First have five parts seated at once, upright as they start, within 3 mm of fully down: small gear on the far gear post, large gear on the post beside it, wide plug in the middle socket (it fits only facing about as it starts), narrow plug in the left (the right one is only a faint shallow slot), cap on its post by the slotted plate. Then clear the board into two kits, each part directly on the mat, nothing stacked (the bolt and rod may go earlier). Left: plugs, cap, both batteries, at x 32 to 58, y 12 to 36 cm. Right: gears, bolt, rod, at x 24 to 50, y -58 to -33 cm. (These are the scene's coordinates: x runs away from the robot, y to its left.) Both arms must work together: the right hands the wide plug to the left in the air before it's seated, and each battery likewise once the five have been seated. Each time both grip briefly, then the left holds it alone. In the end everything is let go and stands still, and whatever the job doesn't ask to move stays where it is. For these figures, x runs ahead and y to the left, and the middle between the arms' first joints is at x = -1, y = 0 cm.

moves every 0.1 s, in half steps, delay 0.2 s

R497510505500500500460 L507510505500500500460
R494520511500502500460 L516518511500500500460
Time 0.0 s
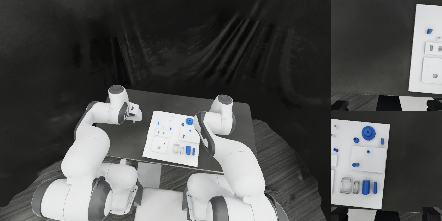C558 R571734360498600496600501491079e560646248 L446734374498600497599502489079e436646262

R483552528500502500465 L539546525500502500463
R473584540500504500487 L562574540500502500485
R461618554498506500506 L587604551498502498506
R451640564496508501500 L602624557
R446650571494510501500 L607634562493500497500
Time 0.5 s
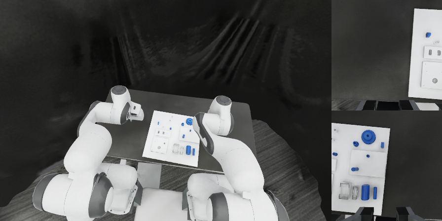C558 R569743365500600501600500490025e561643259 L453741380498600501599502487023e438643273

R446654573494510503500 L609632565493500497500
R447652575494510503500 L608628570495500497500
R447650579494510503500 L609624574
R448646581494510503500 L609624574
R448648581496510503500 L607624574496500499500
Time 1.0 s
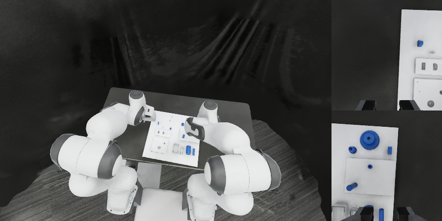C558 R562765376500600502599500486025e562641284 L470761389499600501599502485023e443641298

R456636569496508501500 L605624574
R464624557496506499500 L605626574498502498500
R477596539 L591618565
R486570525 L577612555
R497542515 L550590538
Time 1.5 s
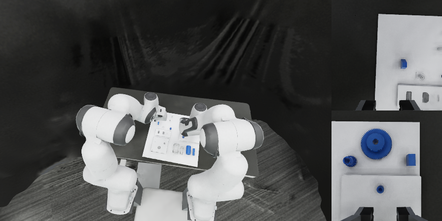C558 R554788386499600501598501482025e562647313 L489783402500600500599500484023e451649328

R499524508 L527568526
R499512506 L511542516
R499510504 L504520509
R499510504 L501508506
R498510502 L503504504
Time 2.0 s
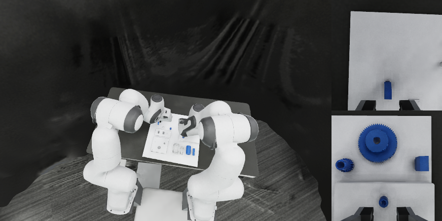C558 R554791388499600500598501482025e562650320 L494793405501600499599499484023e455656340

R498510502 L502504502
R496510503 L502506502
R498510502 L502506502
R500506502 L502504502
R500504502 L502504502
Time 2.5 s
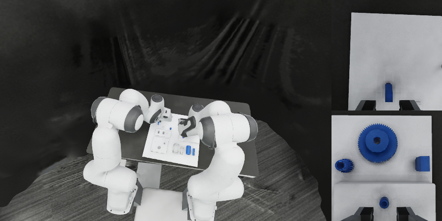C558 R554792388500600500598500481025e562650320 L494793406500600500599500484023e455656340

L500504502
L500504502
L500504502
hold
hold
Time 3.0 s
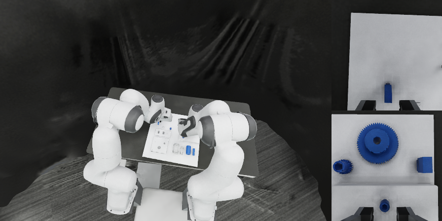C558 R554793388500600500598500481025e562651321 L494793406500600500599500485023e455656340

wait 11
R499508504 L500510502
R498518511 L503520506
R498526511 L503530506
R499536508 L503536506
R499536506 L500534502
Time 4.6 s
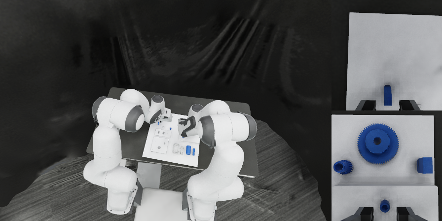C558 R554793388500600500598500482025e562651322 L494795406500600500599500484023e456657341

R500534502 L500528500
R501526504 L500518500
R501518506 L502508502
R501514508 L502502502
R501512508
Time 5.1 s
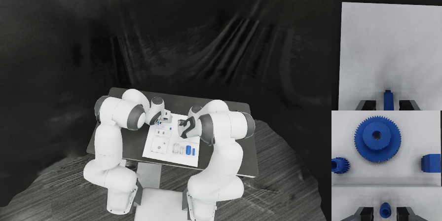C558 R553796388500600500598500482025e562653325 L494799405500600499599500484023e457659344

R501512508
R501512506
R501510504
R500506502
R500502502500502502476 L500502502502502500477
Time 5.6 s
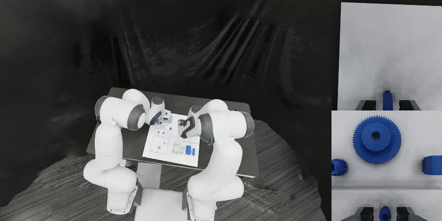C558 R553798389500600500598500481025e562653326 L494799406500600500599500485023e457660344

R500498500502502502476 L500502502500502500477
R501494496502502500489 L498500498500500500492
R501490492502500500490 L497496496500500500493
R501484492500500500490 L497488496500500500493
R501476492 L497478496
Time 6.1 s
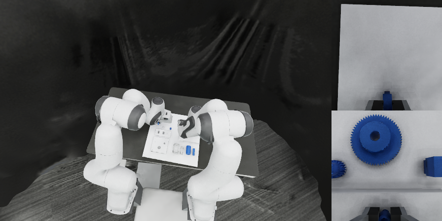C558 R554798389500600500598500481012e562654326 L494799406500600500599500484008e457659344

R501466492 L498464488
R501456492 L499448482
R501442492 L499442447500504500493
R501430492 L498440409
R519430480 L495458381496506501493
R537432471 L490472370
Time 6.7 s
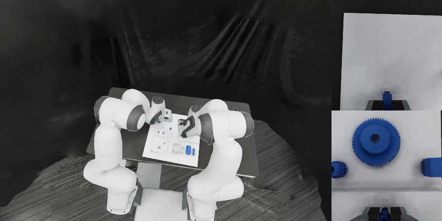C558 R554794390501600500598499481012e562652323 L496795403500600501598500482008e457657340

R575452446 L490490398
R606470426 L489504429
R629482414 L488510457
R636488410 L487512476
R633490413 L489508486
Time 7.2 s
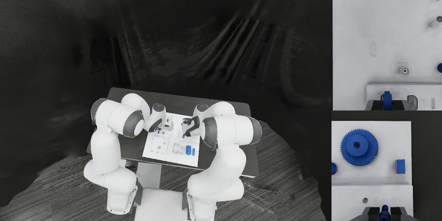C558 R567790384501600500598499481012e566648317 L496795389500600500598500481008e457653334

R627490416 L492506487
R623492419 L494504489
R621494419 L494502489
R605508428 L494502489
R588522435 L494500489
